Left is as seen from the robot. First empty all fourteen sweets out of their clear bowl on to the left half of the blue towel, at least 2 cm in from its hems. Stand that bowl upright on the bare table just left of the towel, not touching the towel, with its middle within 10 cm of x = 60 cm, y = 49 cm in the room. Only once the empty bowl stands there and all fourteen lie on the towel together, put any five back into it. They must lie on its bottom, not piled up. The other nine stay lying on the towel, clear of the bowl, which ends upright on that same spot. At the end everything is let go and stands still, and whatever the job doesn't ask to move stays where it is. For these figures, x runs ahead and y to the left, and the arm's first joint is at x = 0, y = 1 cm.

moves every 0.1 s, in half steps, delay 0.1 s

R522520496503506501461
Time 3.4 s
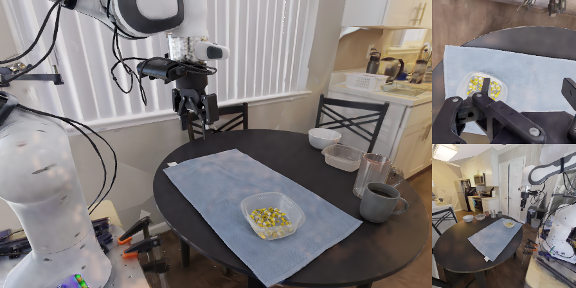C525 R490558383505600499435504576086e386478322

R543542489505512502461
R581576481509522505465
R609604471512530508475
R628624466513536510485
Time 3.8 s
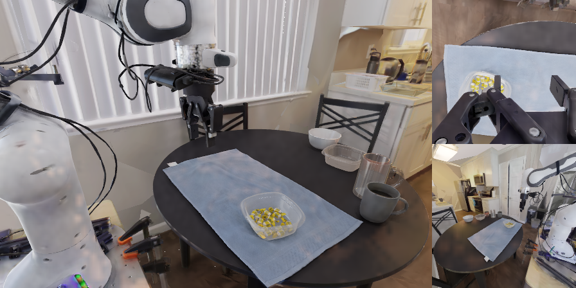C525 R496563382504600502440501580058e390475325

R637634466513538512494
R641636469515538511500
R648632471515536511500
R653628469513536512500
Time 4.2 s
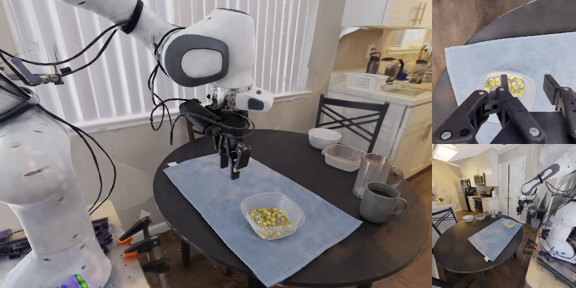C525 R513582377501600510456492590047e410468334

R656628465513536510500
R654628466511534511500
R653626467510532509500
R631608473509524505500
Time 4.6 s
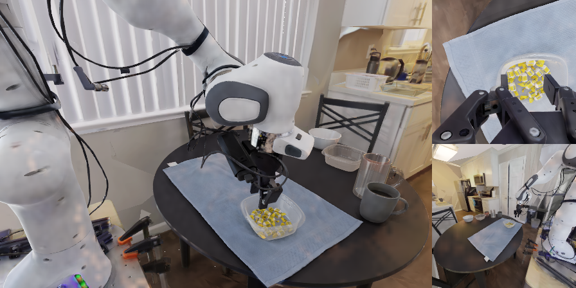C525 R531599373498598518476482595047e436468346

R614590478506518504500
R578556486503510501500
R551528493
R530506501
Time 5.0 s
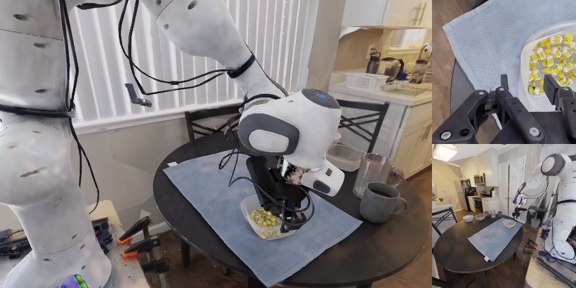C525 R545613369496598520487479597047e455475355

R519496503
R514492503
R510494503
R507496501
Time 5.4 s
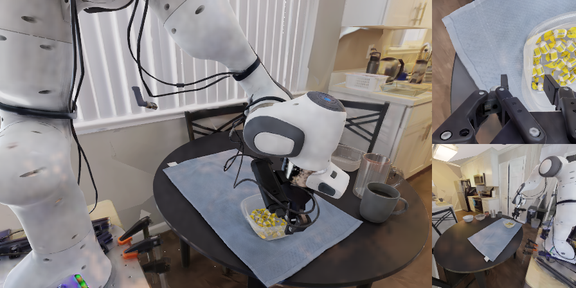C525 R547613369497598521487479597047e457476356

R504498499
hold
hold
hold
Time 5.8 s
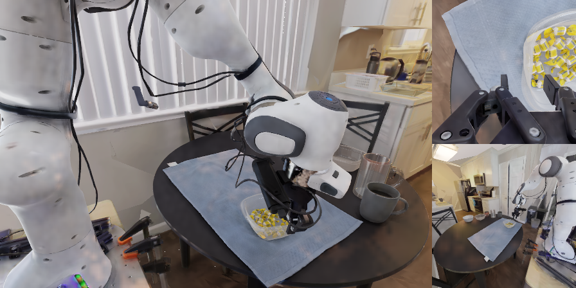C525 R548613369497598522486478597047e457476356

hold
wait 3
R500518506
R501536513
R500556517
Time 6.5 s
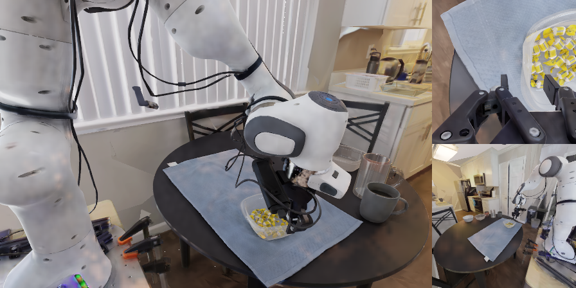C525 R548613370497597522486478596047e458476356

R503570518
R504574516
R506570515
R509548507
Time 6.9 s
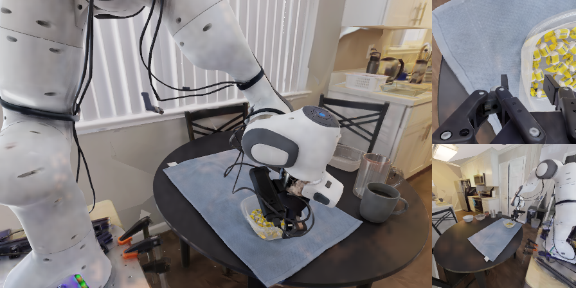C525 R547622373497597523486477596047e462479359

R510528503
R510510498
R510502498
R508500499
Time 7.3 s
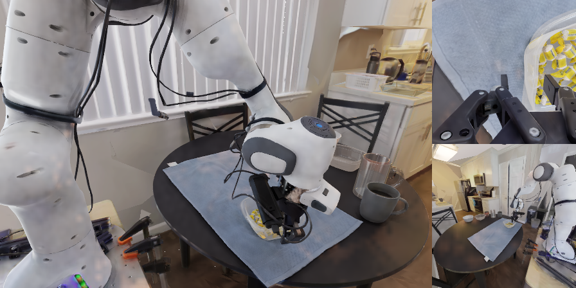C525 R547626374496597522486478597047e465481360

R506500498
R504502499
hold
hold
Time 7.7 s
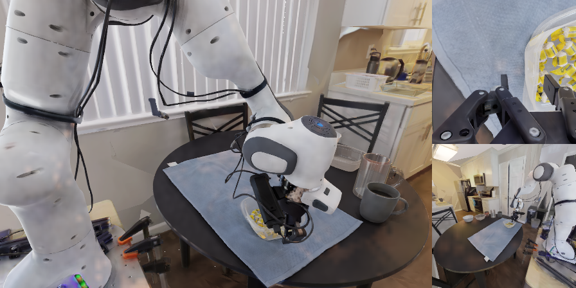C525 R548626374497598522486478597047e465481360

hold
hold
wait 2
R500500500500502500460
R500500500500502500460
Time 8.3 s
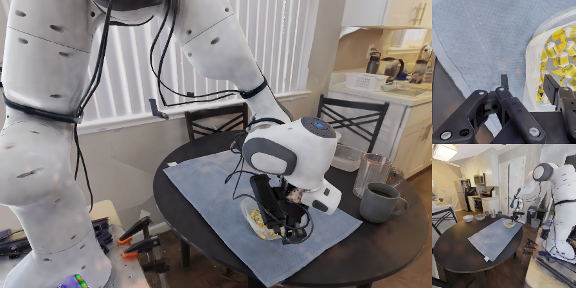C525 R548626374497598522486478597046e466481361

R500500500500502500460
R500500500500500500466
R500500500500500500475
R500500500500500500483
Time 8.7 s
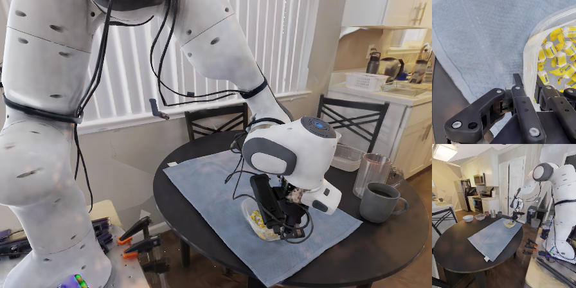C525 R548626374498598522486478597017e466481361

R500500500500500500483
R500500500500500500483
R497476503
R497454508
R483436543492488497490
R469420577485478495490
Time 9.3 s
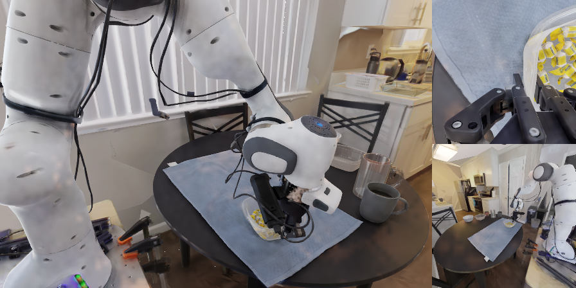C525 R549625374498598522485478597016e465481361

R447418625475468493490
R427422652471462492490
R413428660465460488490
R411434654461462483490
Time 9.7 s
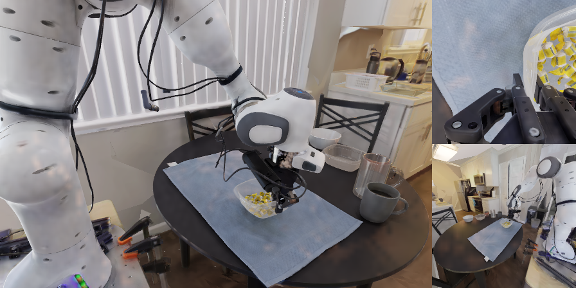C525 R545616393500599510467490594016e457477364

R414434645457464478490
R415434637455468473490
R415434631451470468490
R420432629448472463490
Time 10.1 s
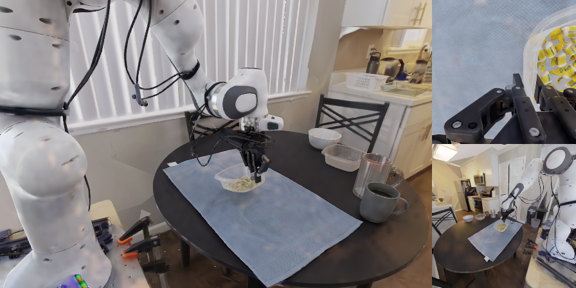C525 R531608422514598489445517582016e447475371

R422432628445476455490
R424432627444478447490
R431440618445484444490
R439448611448486441490
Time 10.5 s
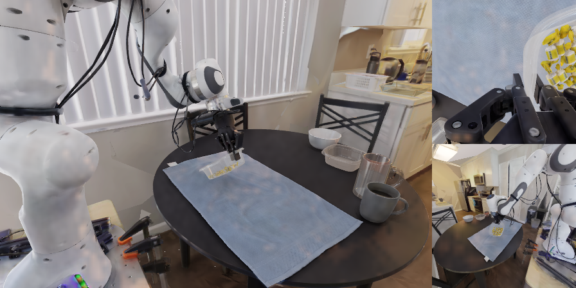C525 R516600443537588470440548564016e439477379

R448456596450492440490
R455458587454494439490
R460460577455498436490
R461458574456498434490
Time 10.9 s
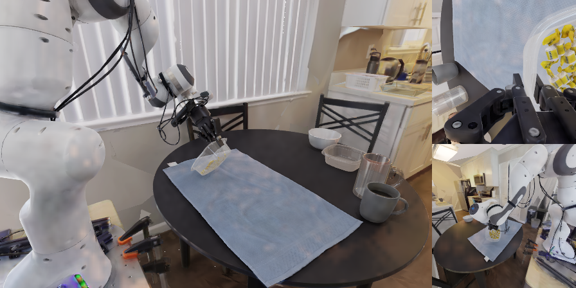C525 R505596455557570457449571548016e433482391

R460458568455502432490
R460456566456502429490
R490460549461504436490
R521462537467502440490
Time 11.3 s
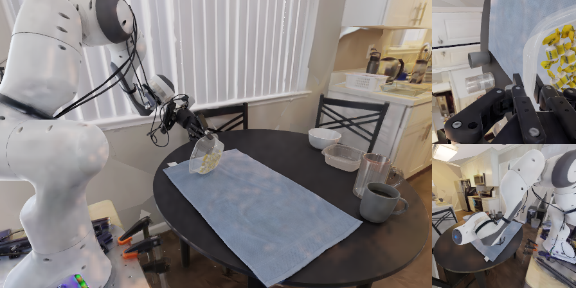C525 R496594463573542446469591528016e426494406

R564464515472504447490
R594462499476504451490
R610466488480504454490
R614468484478502455490
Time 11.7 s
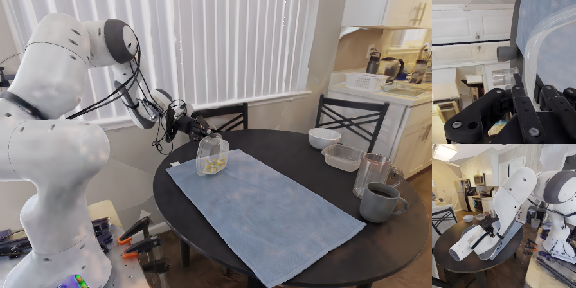C525 R503593465579518442488598514017e424507415

R612472483476500456490
R606474485476500456490
R592476493476500456490
R579476498476500456490
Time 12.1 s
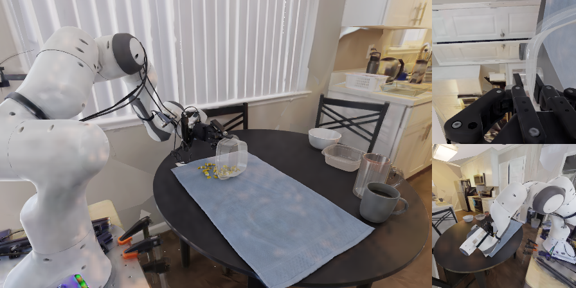C525 R519592461580499441504600503017e427516420

R552474511476498456490
R528474521477498458490
R508470525482498466490
R498468527490498474490
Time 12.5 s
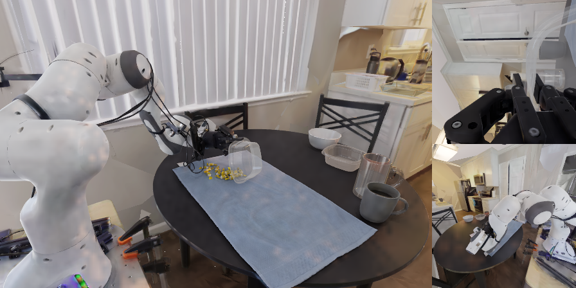C525 R528593459579480442519598492017e429527423

R505460517503500490490
R514454509513502506490
R533446496527506524490
R546444481540508540490
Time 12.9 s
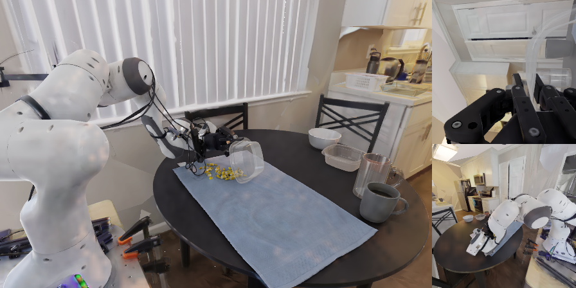C525 R529593460578478442521597492017e430530424

R545442482549510553490
R533444480556512559490
R501454497559512562490
R476466514559510562490
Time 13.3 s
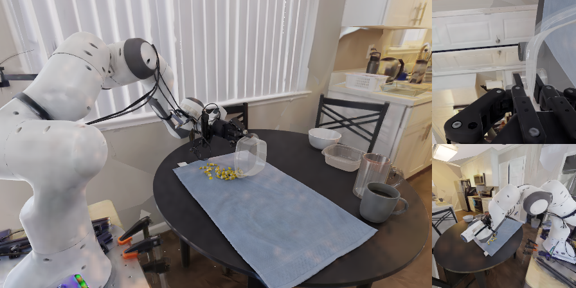C525 R537590460575511435497599514017e437516418

R454480531559510560490
R445488539558508559490
R428502557559510556490
R416512570558510554490
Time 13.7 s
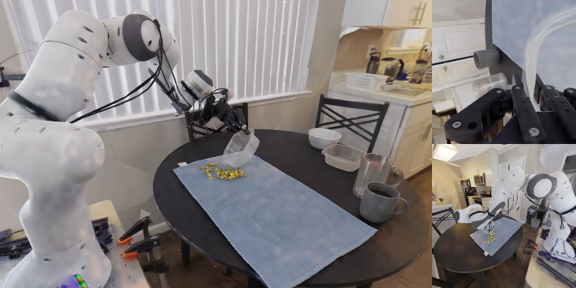C525 R531590467558558443466581548017e442502409

R401520585560510553490
R393524594559510552490
R391534600559510552490
R389546599559512550490
